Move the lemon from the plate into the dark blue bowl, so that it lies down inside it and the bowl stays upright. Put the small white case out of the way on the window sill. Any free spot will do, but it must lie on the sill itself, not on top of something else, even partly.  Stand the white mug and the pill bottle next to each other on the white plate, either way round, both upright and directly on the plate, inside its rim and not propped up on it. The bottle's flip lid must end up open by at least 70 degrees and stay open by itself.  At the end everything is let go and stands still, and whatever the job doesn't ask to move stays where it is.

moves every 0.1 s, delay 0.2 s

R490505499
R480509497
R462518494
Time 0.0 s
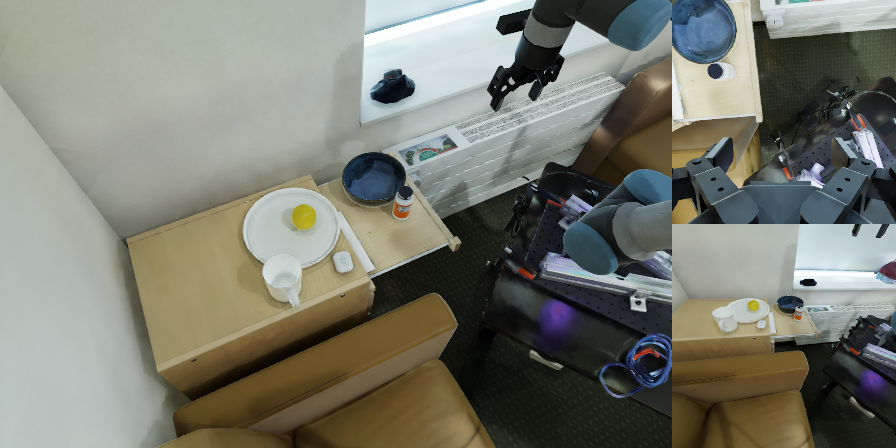C557 R592658429500600502594500535085

R447525492
R430534489
R416541487
R407546485
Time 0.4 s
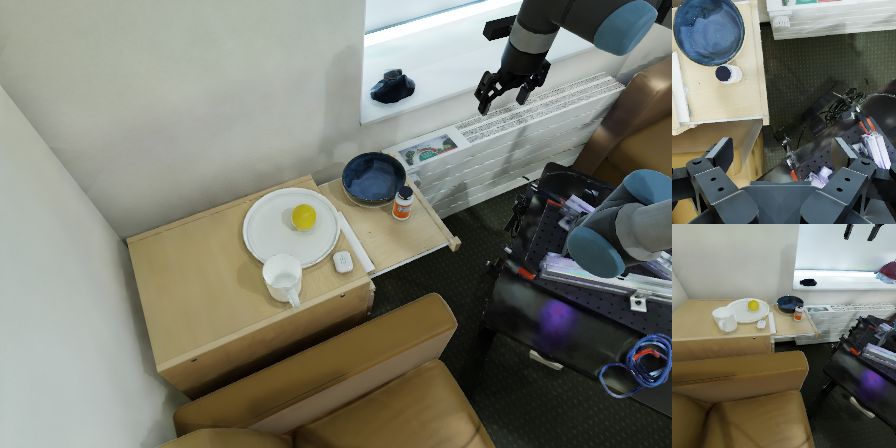C557 R585661428500600502594500535085

R401549484
R398550483
R397551482
R396551482499500499500
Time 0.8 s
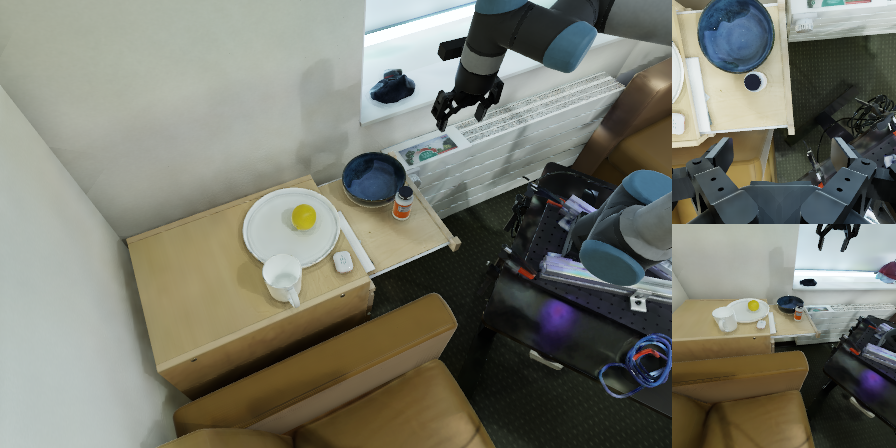C557 R563671425500600502594500535085

R396552482
R396552482
R396552482
R396552482
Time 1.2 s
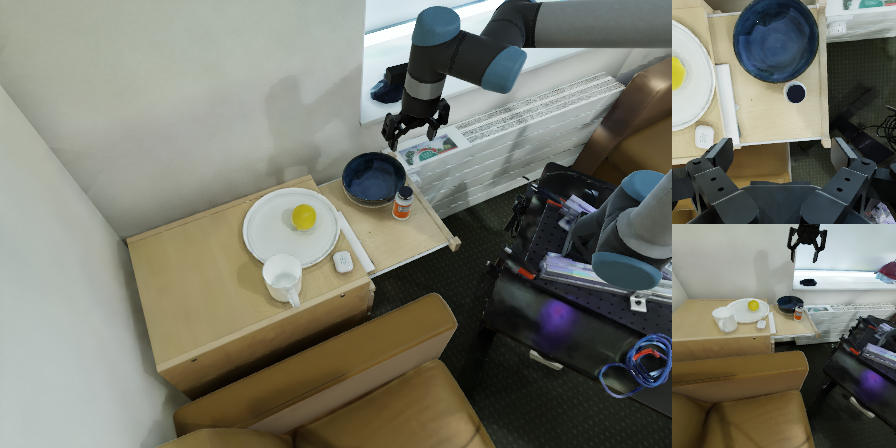C557 R538683421500600502594500535085

R397552482
R401550483
R406548484
R415544485
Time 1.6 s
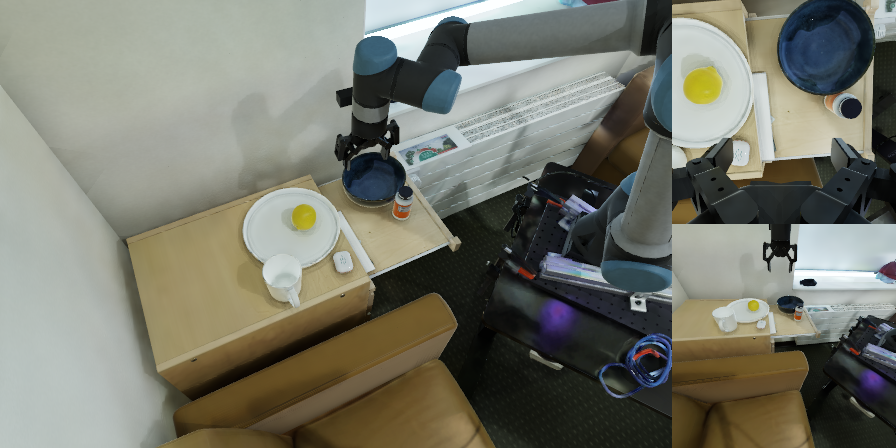C557 R513694418500600501594499535085

R423541486
R435535487499500500500
R444531489
R454526490
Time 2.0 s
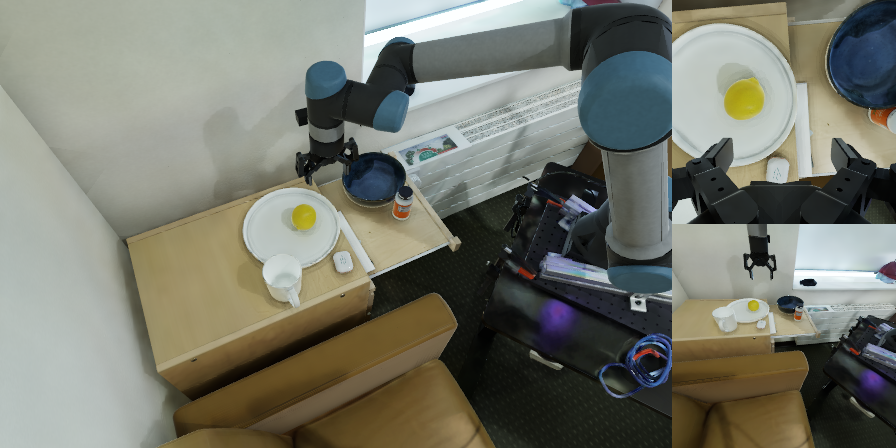C557 R492704415500600501594500535085

R462522492
R474516493
R484512495
R492508496
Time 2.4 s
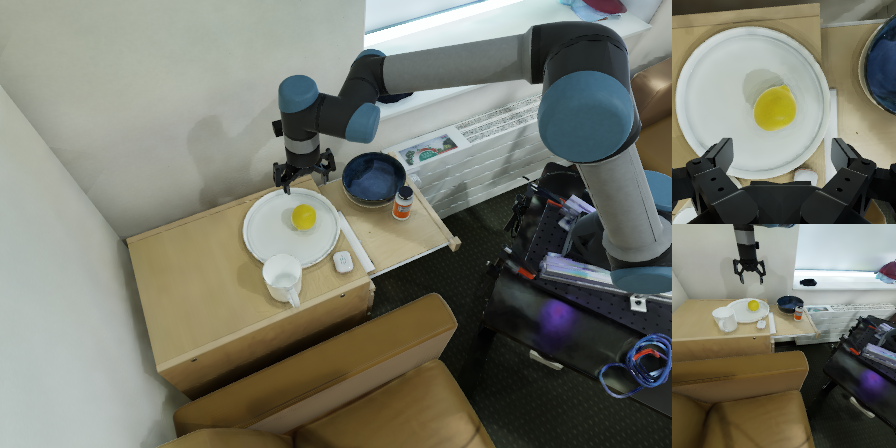C557 R479710413499600501594500535085

R496506497
R499504497
R500504498
R501503498
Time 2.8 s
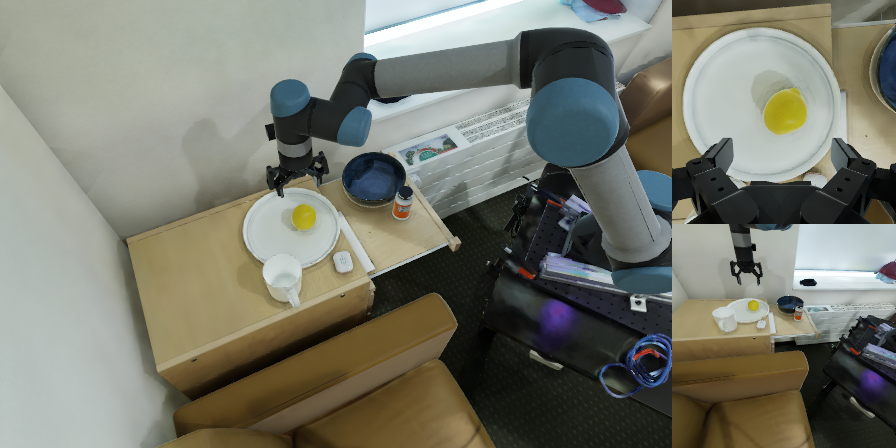C557 R476712412499600501594500535085

R501502498
hold
hold
hold
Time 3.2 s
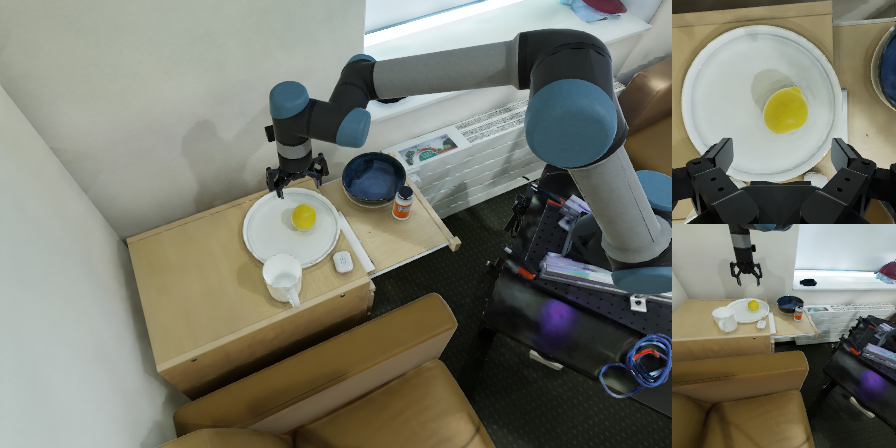C557 R476713412500600500594500535085

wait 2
R500507501
R501514502
R501529504
R501542505
R502553506
R502560507
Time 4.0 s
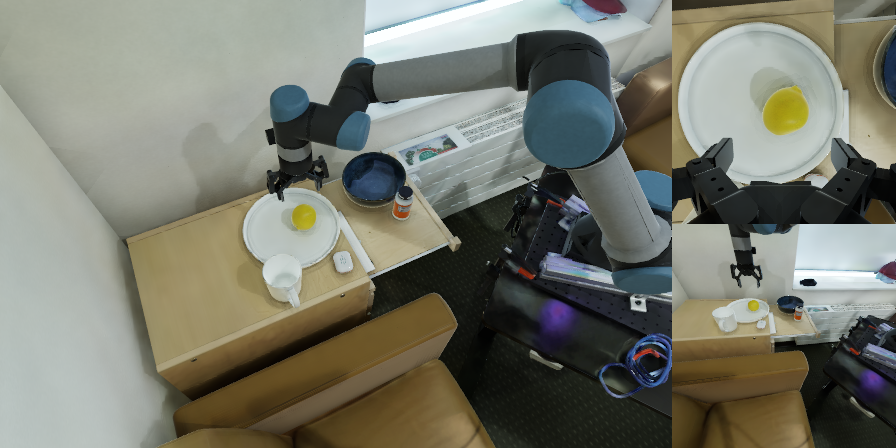C557 R476716412500600500594500535085

R502560506
R501558505
R501551504
R501544503
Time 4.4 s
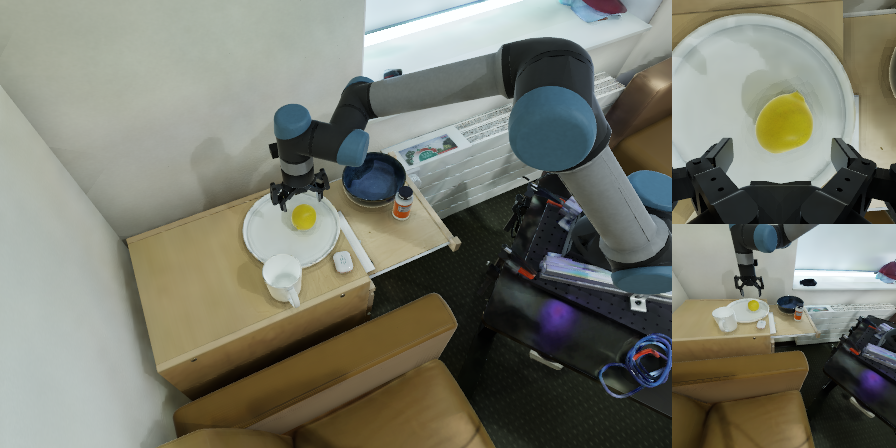C557 R477729412500600500594500535085

R501535503
R501527502
R501518502
R500511502
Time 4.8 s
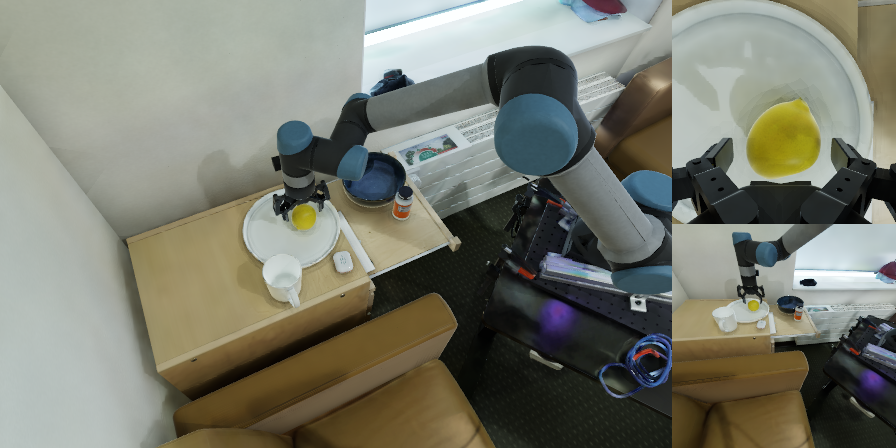C557 R477740413500600500594500535085

R500506502
R500504502
R500502502
R500501502
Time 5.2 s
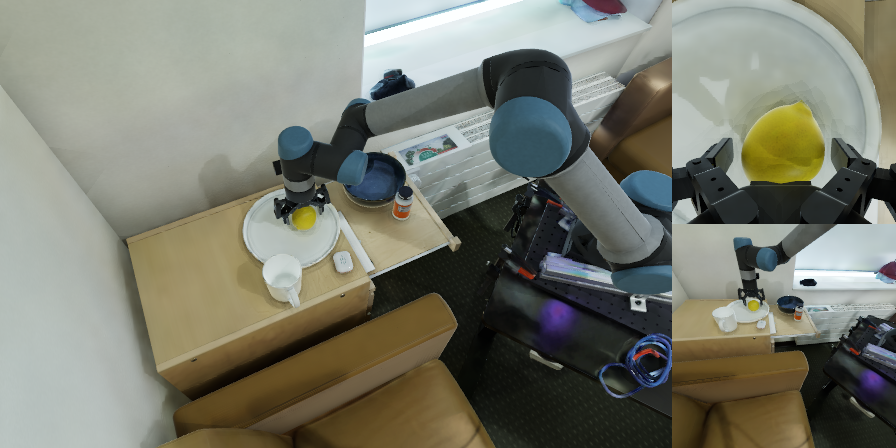C557 R477743413500600500594500535085

R500501502
R500501502
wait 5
R500499500500500500460
R500499500500501500460
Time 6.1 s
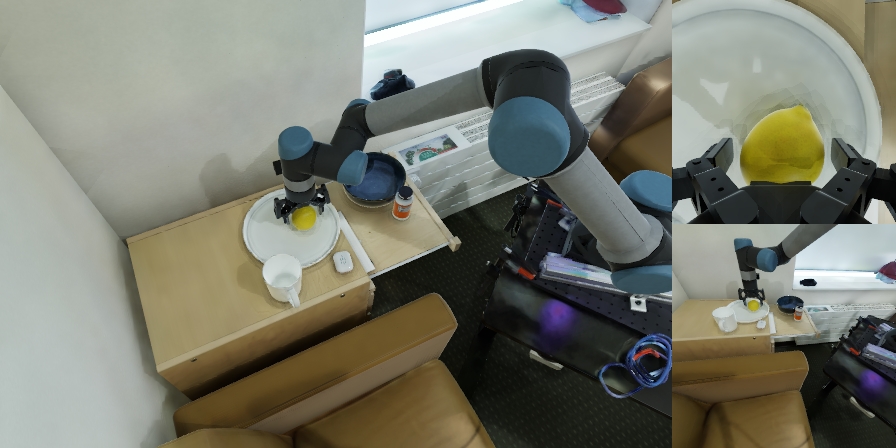C557 R477744413500600500594500535085

R500499500500501500460
hold
R500499500500500500460
R500500500500500500460
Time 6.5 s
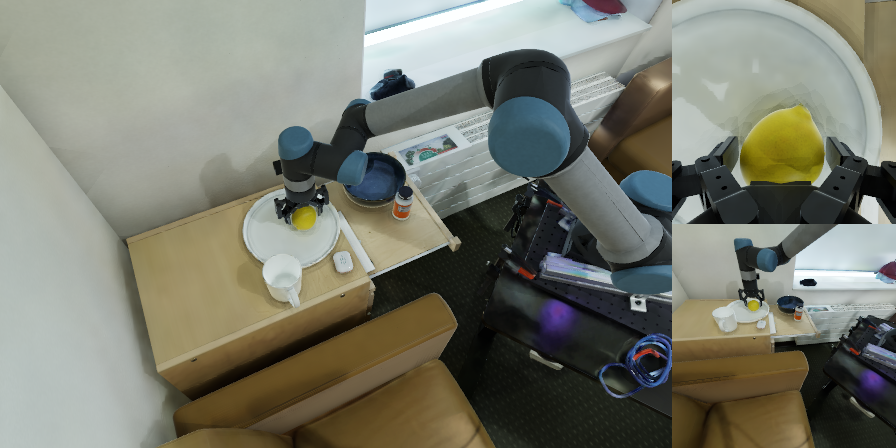C557 R477744413500600500594500535070

R501500500500500500460
R501500500500500500460
R501492500500500500460
R501484500
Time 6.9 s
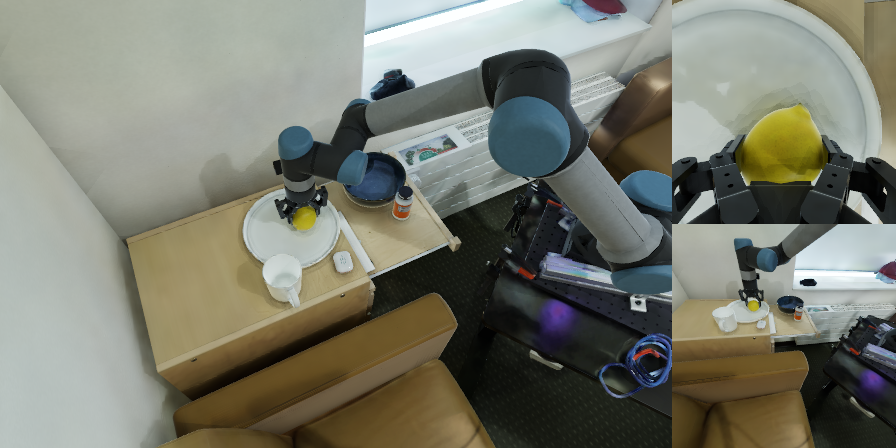C557 R477744413500600500594500535061

R506468504
R510454508
R530453522
R548456536
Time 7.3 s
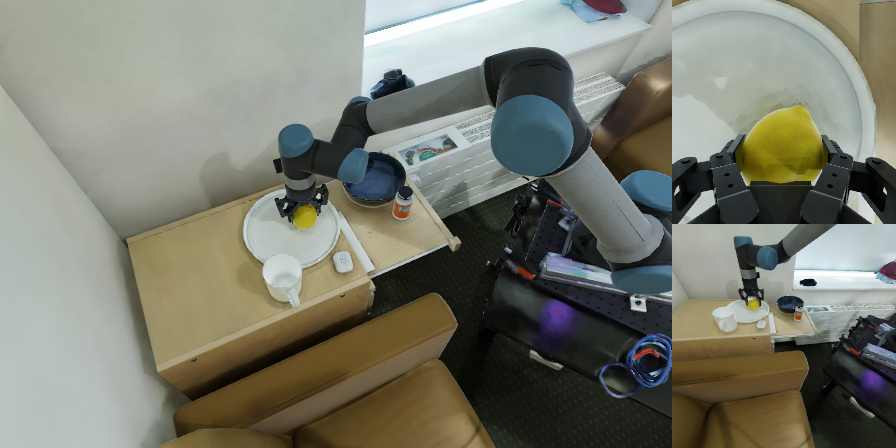C557 R477741413500600500594500535061

R565468549
R577478557
R582487561
R583492561
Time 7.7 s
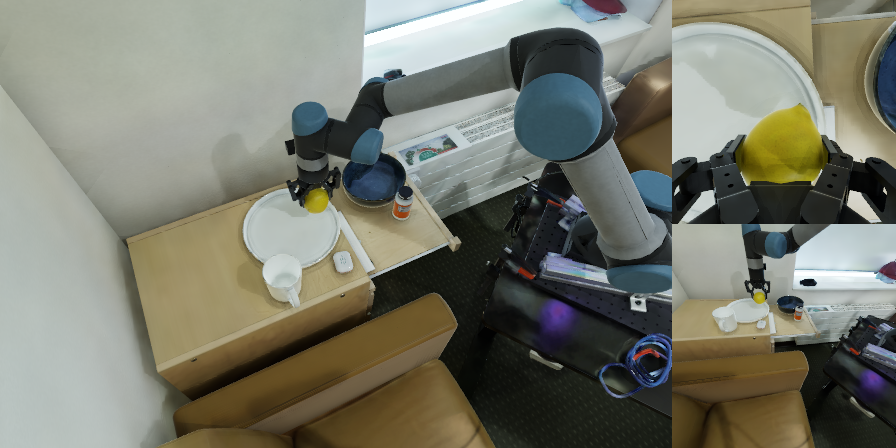C557 R487731421501600500594499535061

R579494558
R573495554
R564497548
R557499542
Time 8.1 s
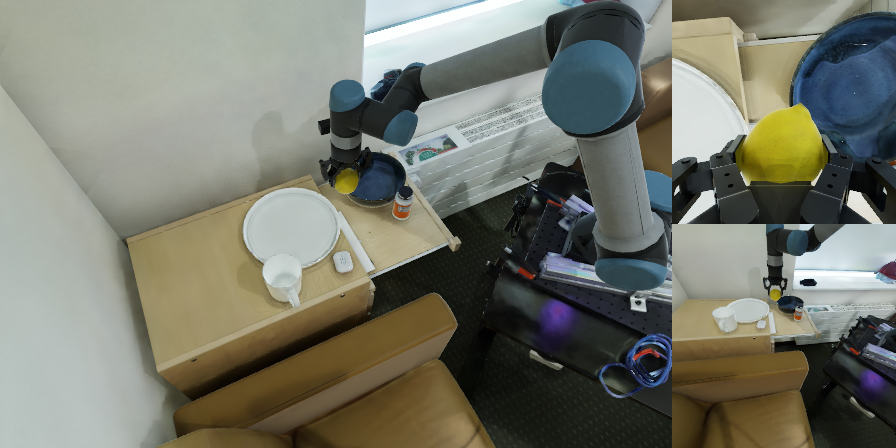C557 R507730436501600500594499535061

R544505533
R534511526
R522512517
R513512511
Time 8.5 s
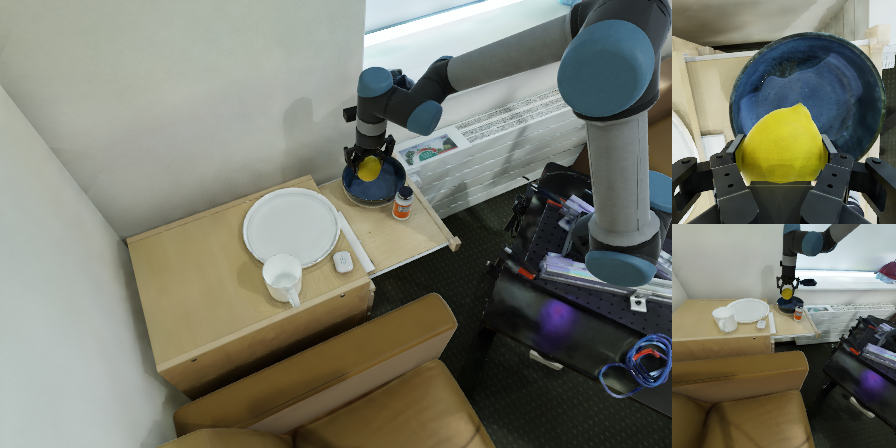C557 R522730446501600500594499535061

R506508506
R502505503
R500503502
hold
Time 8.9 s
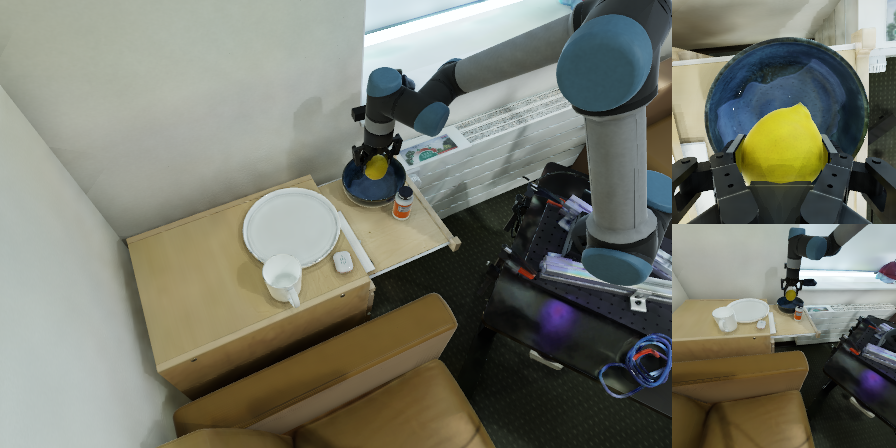C557 R526733449500600500594500535061

hold
hold
hold
hold
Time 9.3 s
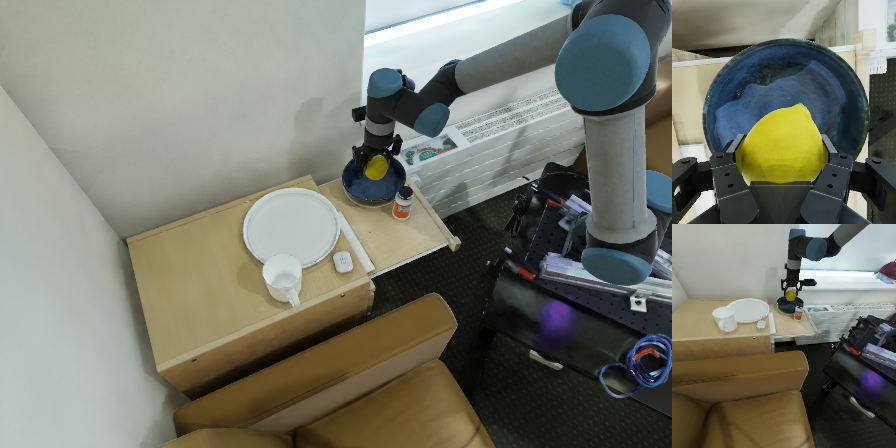C557 R526734450500600500594500535061

R500505500
R500512500
R500523499
R500534499
R501539499
R501542499
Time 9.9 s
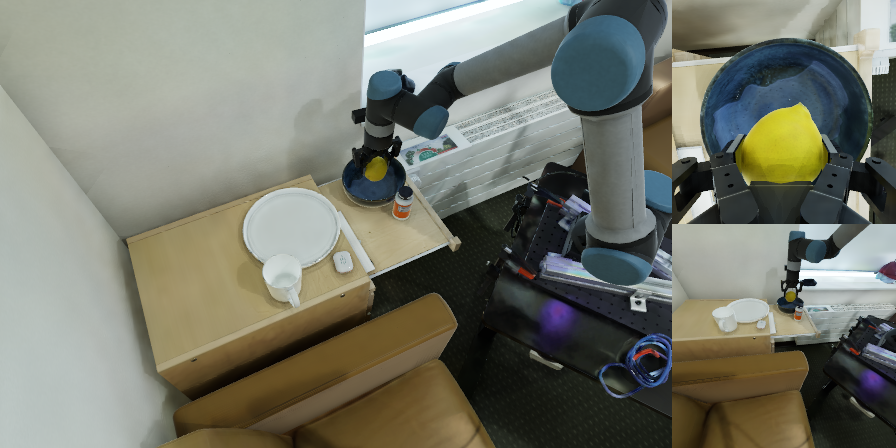C557 R526736450500600500594500535061

R501538499
R500534499
R500527499
R500521500
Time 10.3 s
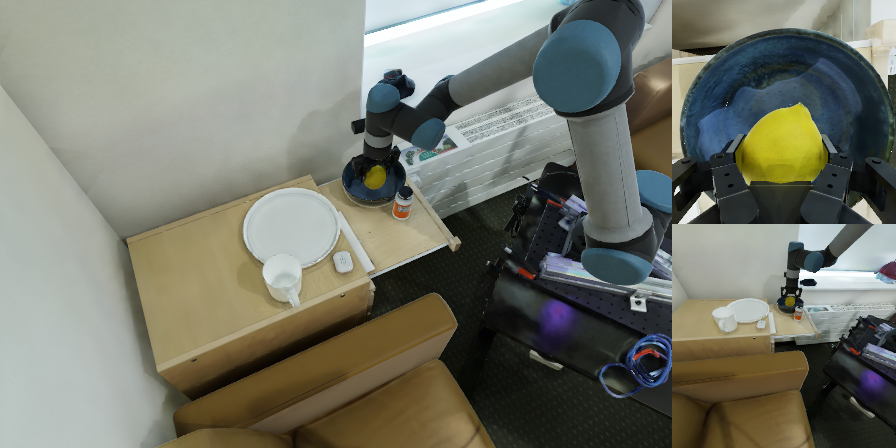C557 R526746450500600501594500535061

R500514499
R500508499
R500504499
R500502499
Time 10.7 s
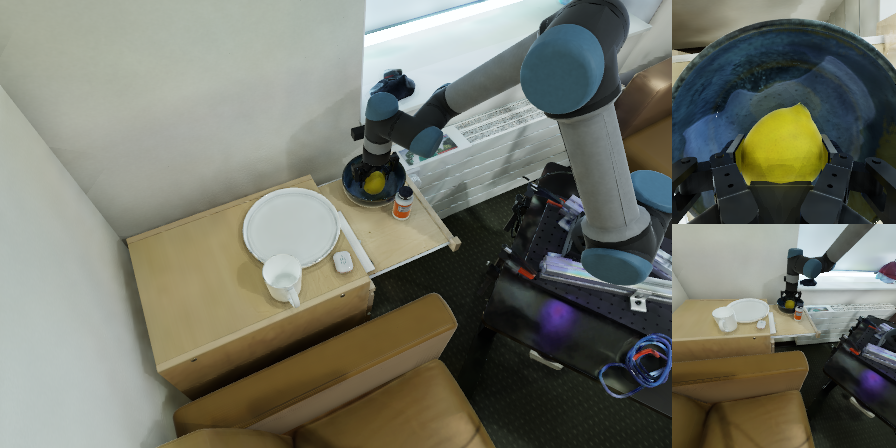C557 R526751450500600501594500535061

hold
hold
hold
R500500499499500500520
R500500500499500500520
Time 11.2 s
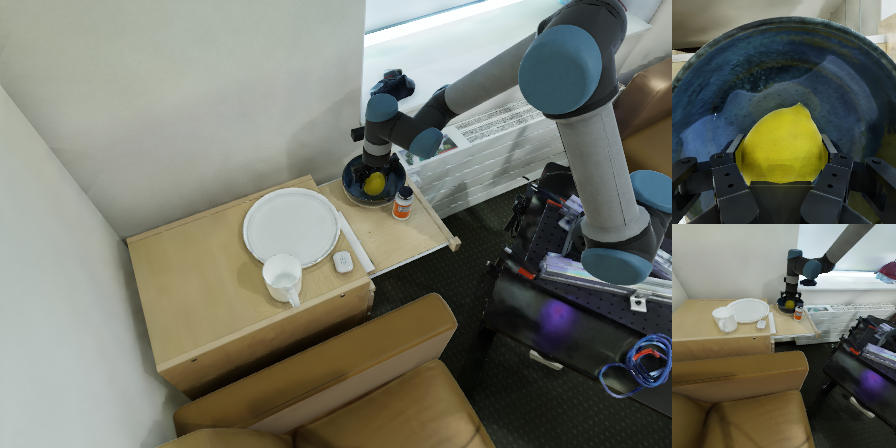C557 R526752450500600500594500535061

R500500500500500500520
R500500500500500500520
R500493501500500500520
R500485501500499500507
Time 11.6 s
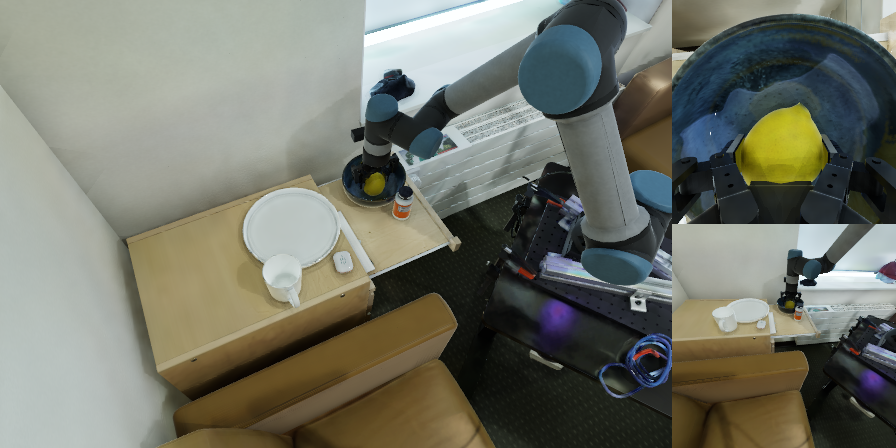C557 R526752449500600500594500535067

R500470501
R500456501
R500437501
R501423500
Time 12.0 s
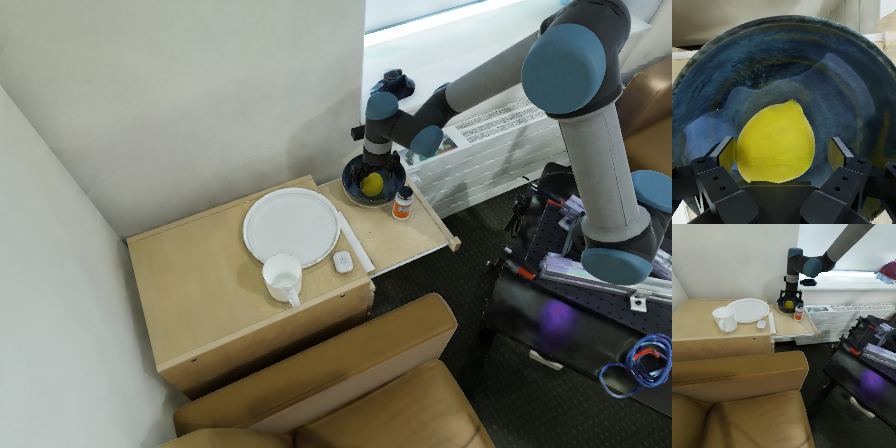C557 R526750449500600500594500535081

R511422488500498500500
R522426477500496500500
R533443465501494500500
R540460456501492500500
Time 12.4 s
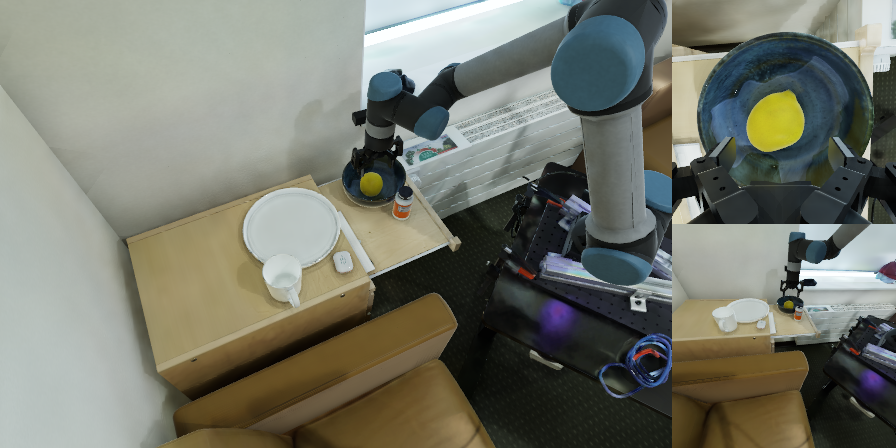C557 R527734448500600499593500536081

R541474455501492500500
R541484456500492500500
R536489461500493500500
R531492466500494501500
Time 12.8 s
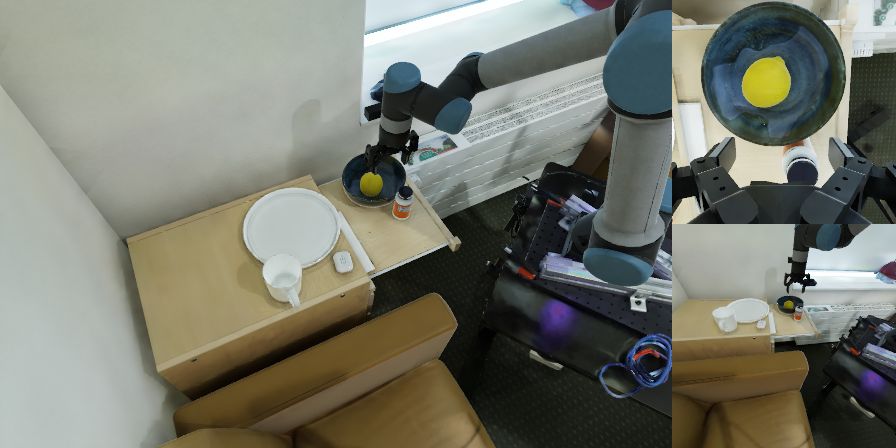C557 R535723439501600500591500541081

R524494473500495501500
R518495479501496501500
R512496486
R507497492
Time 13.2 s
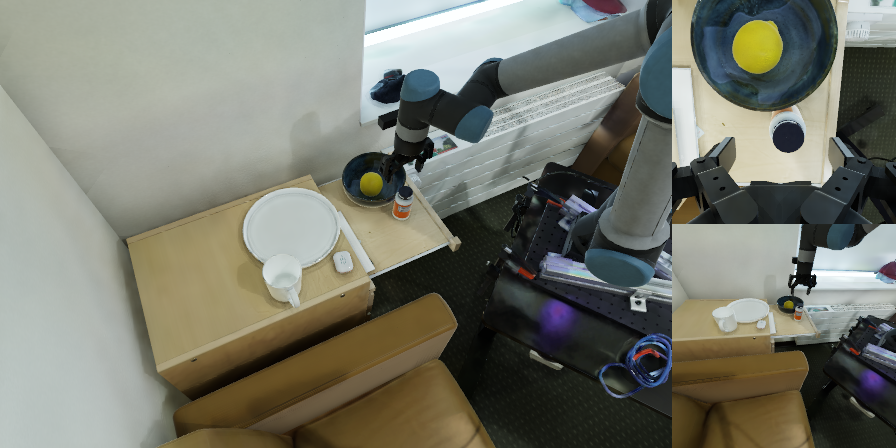C557 R543721431501600499589500545081

R504497496
R502498498
R501498499
hold
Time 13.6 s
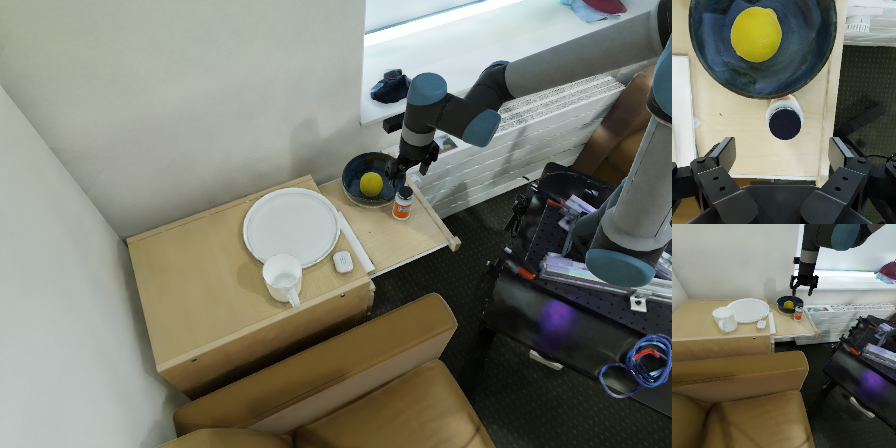C557 R546721428500600500588500547081

hold
hold
hold
hold
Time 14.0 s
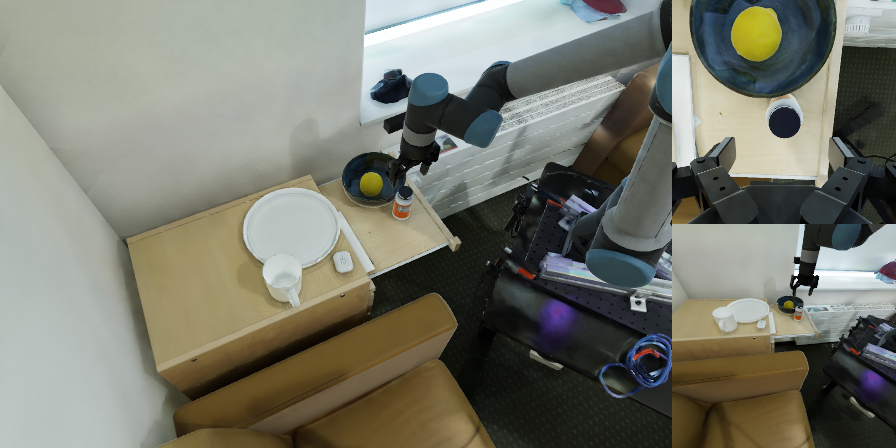C557 R546720428500600500588500547081

hold
R500507501499498500489
R500514502499496500489
R500529503499492500489
R501541504499489500490
R501549504500490500495
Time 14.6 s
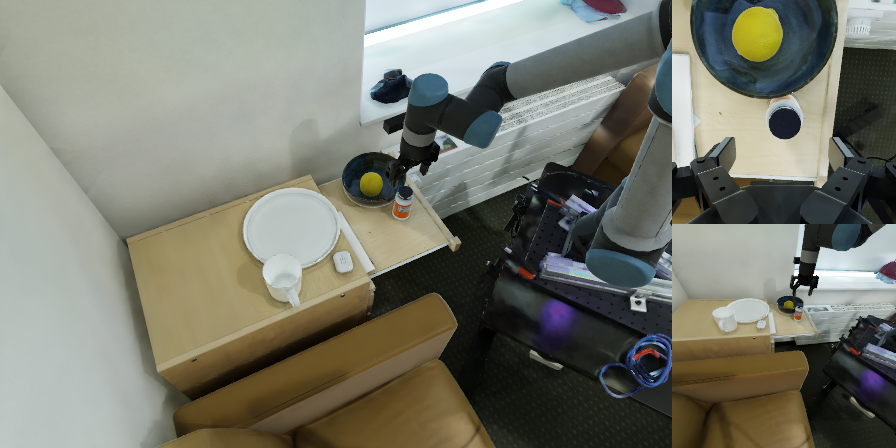C557 R546721428500600500587500549078

R501553503500492499500
R501549502500495499500
R501545501
R502536500
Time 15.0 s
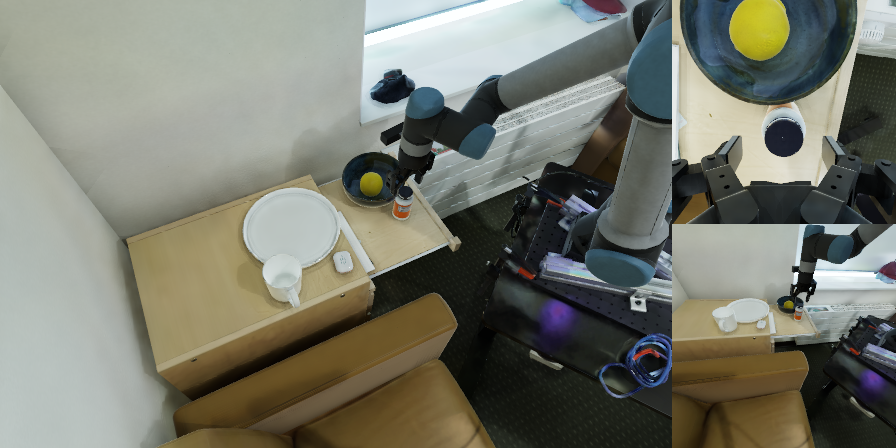C557 R546731429500600500583500556070

R502528500
R502519500
R501512500
R501508500
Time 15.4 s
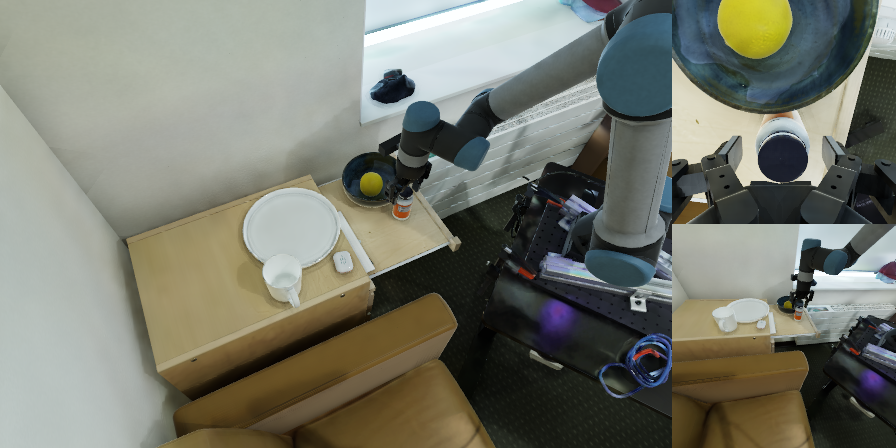C557 R546740429500600500582500557070

R501505500
R501503500
R501503500
R501502500
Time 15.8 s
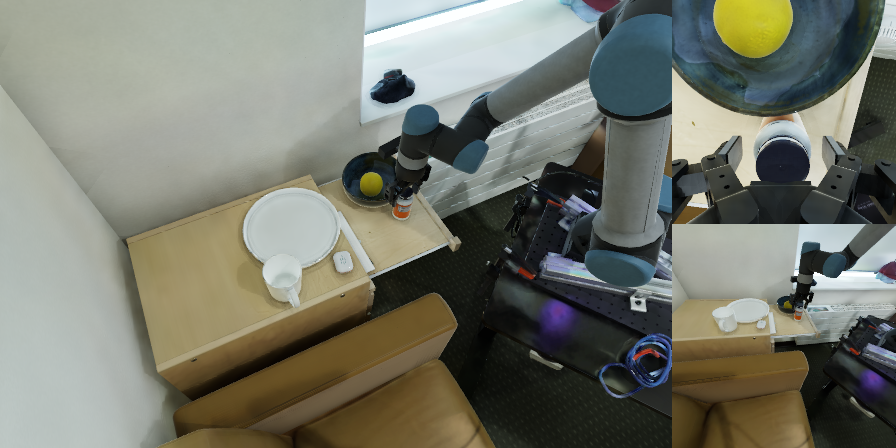C557 R546742429500600500582500557070

hold
hold
hold
hold
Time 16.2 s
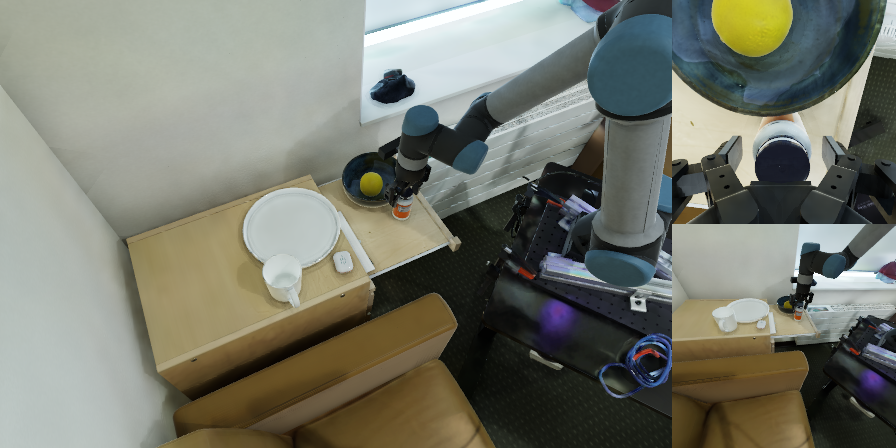C557 R546743429500600500582500557070

hold
R500500500500501500460
R500500500500501500460
R500500500500501500460
hold
R500500500500500500460
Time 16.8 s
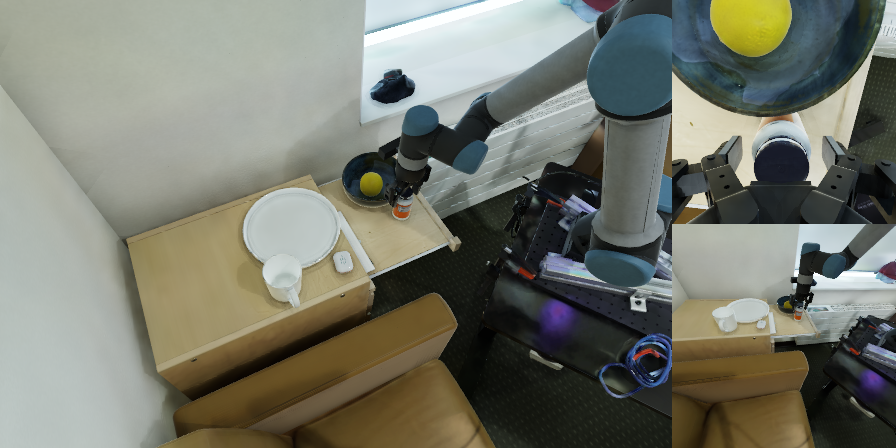C557 R546743429501600500582499557066

R500500500500500500460
R501498499500500500460
R500498499500500500460
R500490500
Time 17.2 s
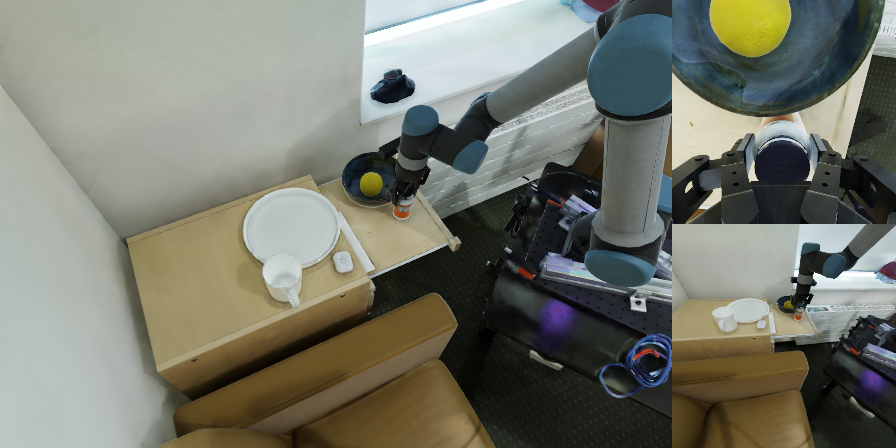C557 R546743429501600500583499556048

R500482500
R500465500
R499449500
R487434500
R474422499
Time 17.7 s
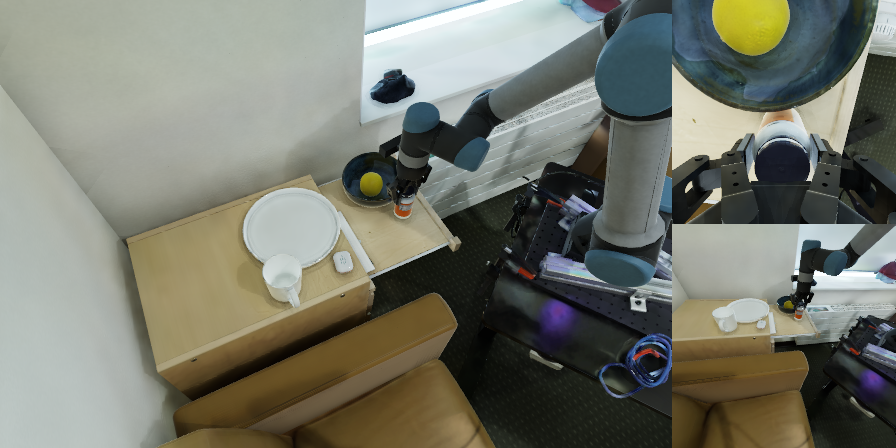C557 R546739429501600500583499556048

R448435496
R425450494
R407468491
R395482490
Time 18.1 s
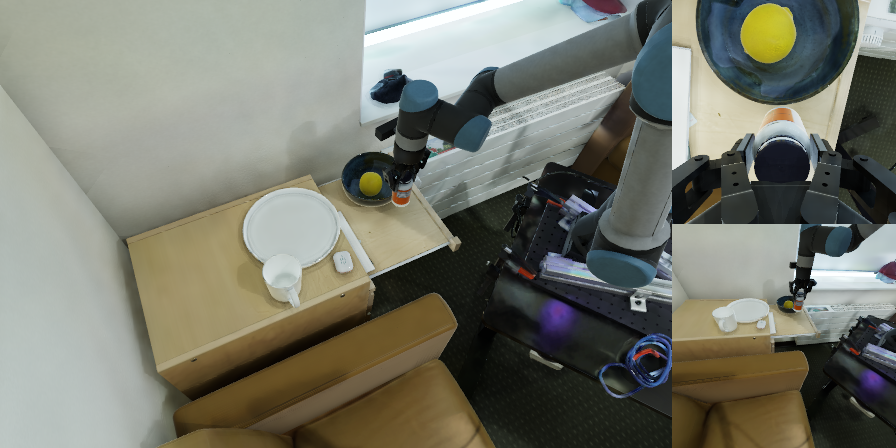C557 R541724429501600500583499556048

R389491489
R387495488
R388498488
R391499488500501501490
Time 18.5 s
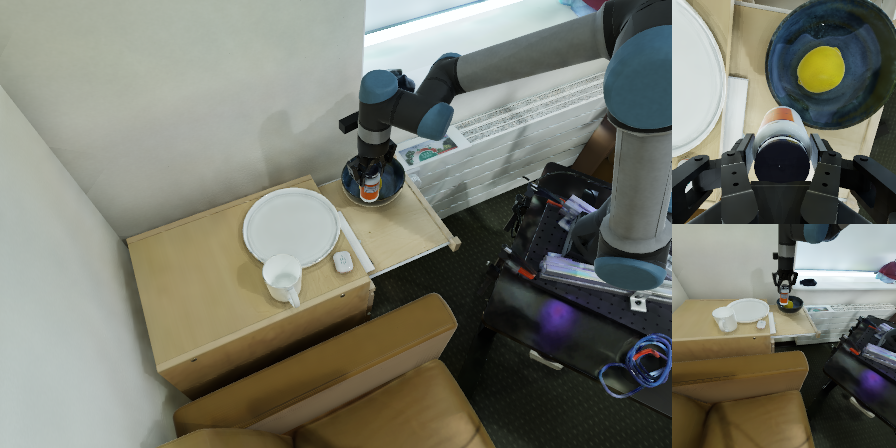C557 R517718427501600500583499556048

R398499488
R405500488
R419505489
R430511490
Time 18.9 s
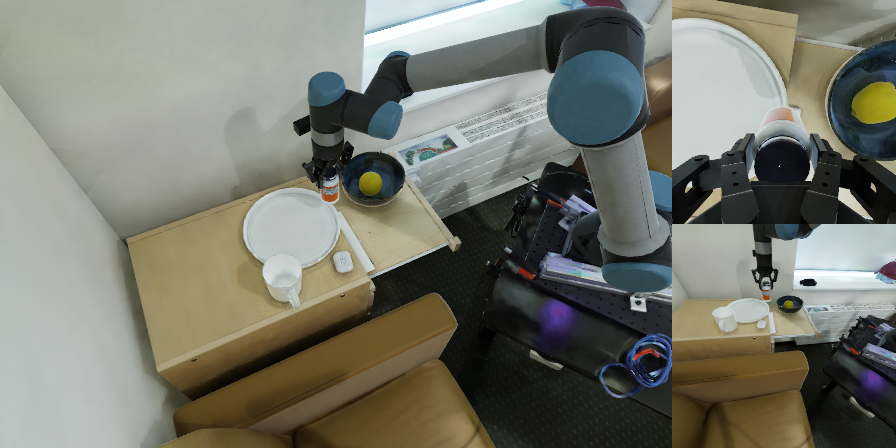C557 R491718425500600500583500556048

R449519492
R465525494
R479524495
R488522496
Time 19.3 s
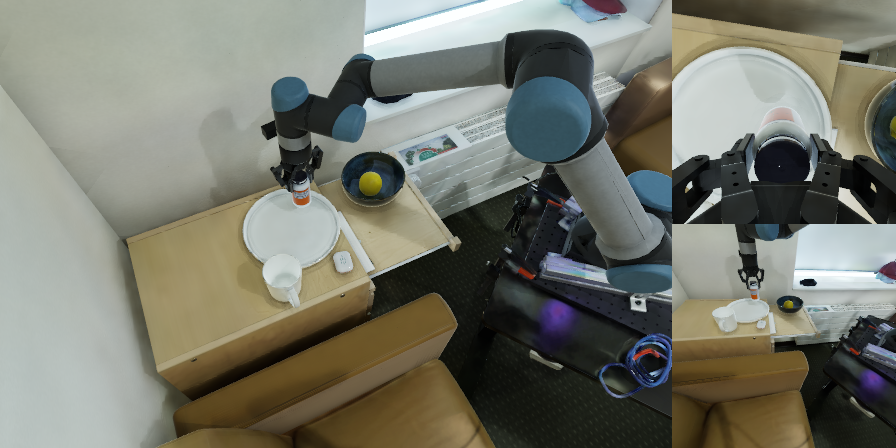C557 R474720423500600500583500555048

R493515497
R496509497
R497504497
R497501497
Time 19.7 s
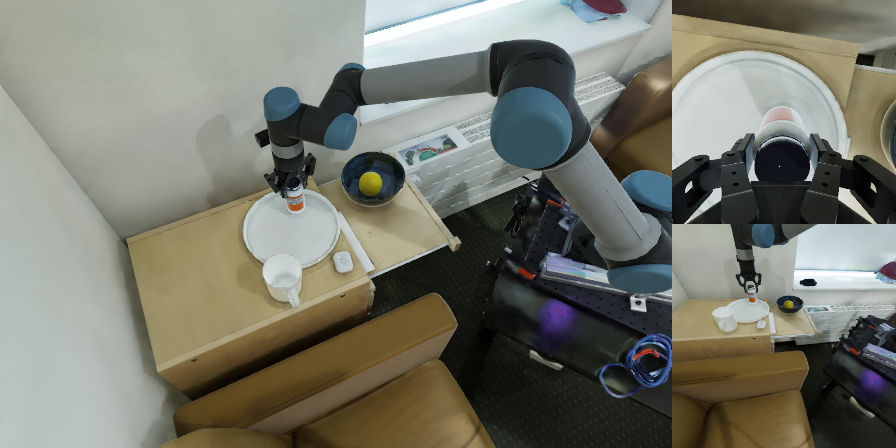C557 R471726423500600500583500555048

R497500497
R498500497
R498500498
R498499498
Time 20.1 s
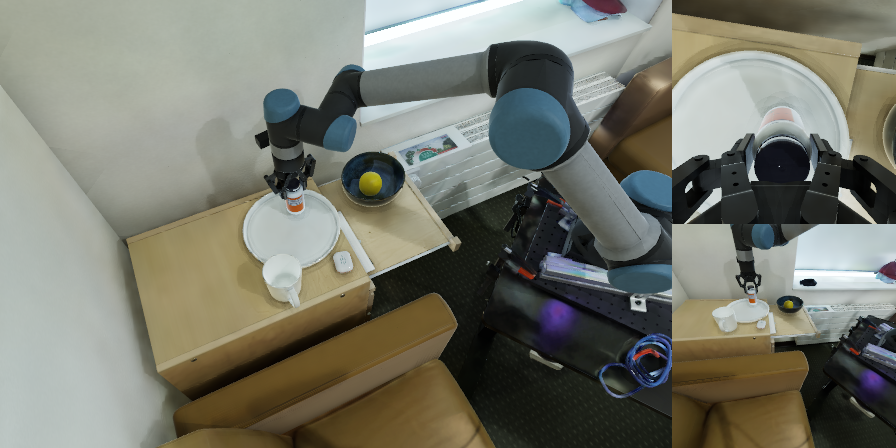C557 R471727423500600500583500555048

hold
hold
hold
hold
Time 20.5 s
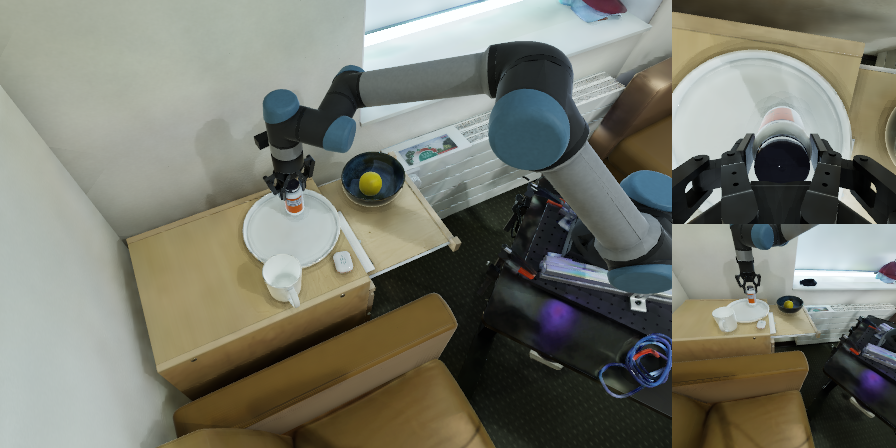C557 R470727422500600500583500555048

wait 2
R501504501
R501508501
R501512501
R501515501
R501515501
R501514500
R501511500
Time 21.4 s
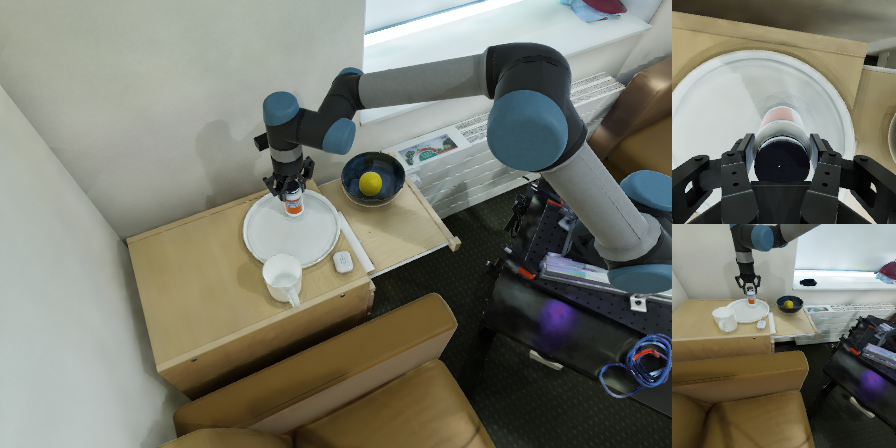C557 R470728422500600500583500556048

R502508500
R502505500
R502503500
R502502501
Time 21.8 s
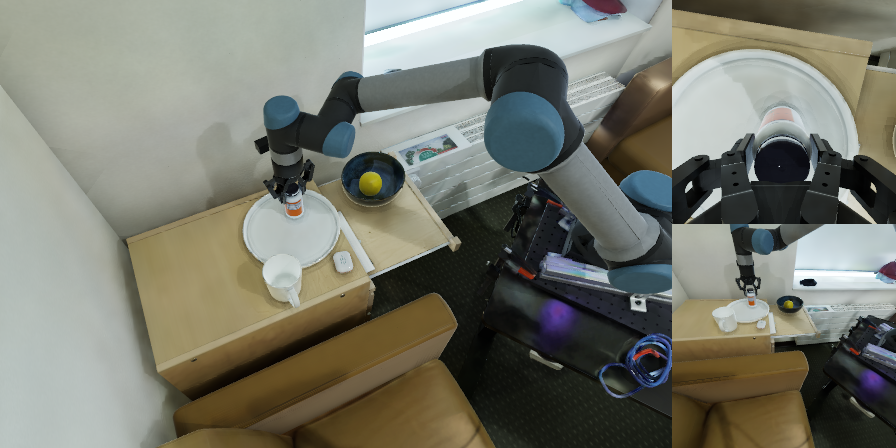C557 R470731422500600500583500556048

R501502501
R501502501
hold
hold
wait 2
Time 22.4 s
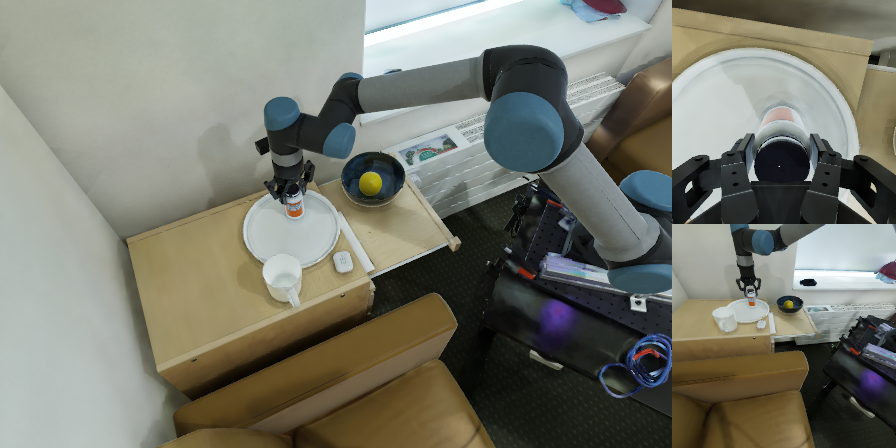C557 R470731422500600500583500556048

R500500501500500500514
R500500500500501500512
R500500500500501500512
R500500500500501500512
R501498500498505499512
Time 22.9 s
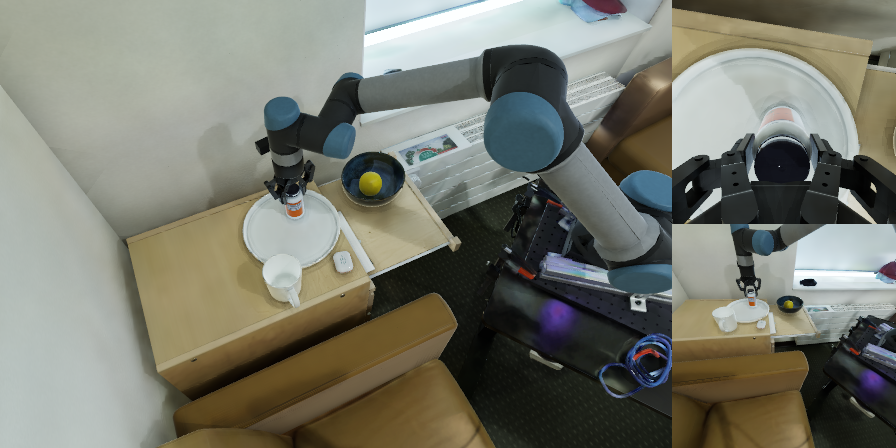C557 R470731422500600500583500555048

R501495500496509499500
R500491500492517498500
R500486500490524497500
R499483501487530497500
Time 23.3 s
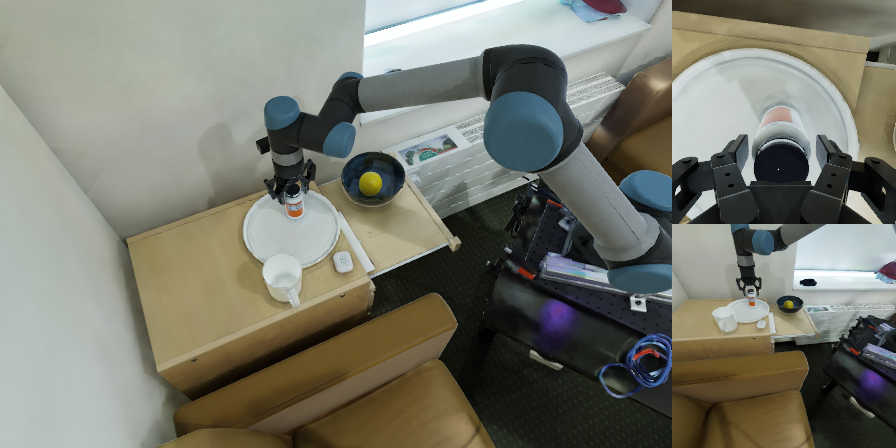C557 R470731422500600499585500552060

R499481501486534496500
R499480501486535496500
R499480501486535496500
R499481500487532497500
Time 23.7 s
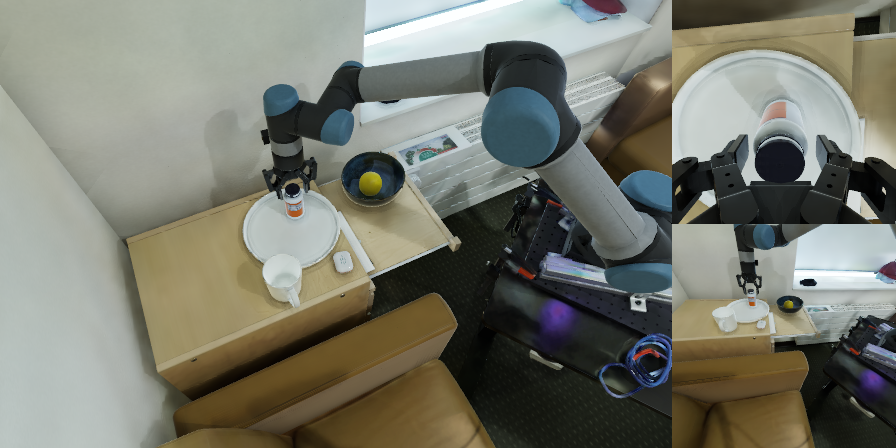C557 R470728423502599489595502531060

R498482500488529498500
R498484500491523498500
R498485500493519499500
R498487500495512499500
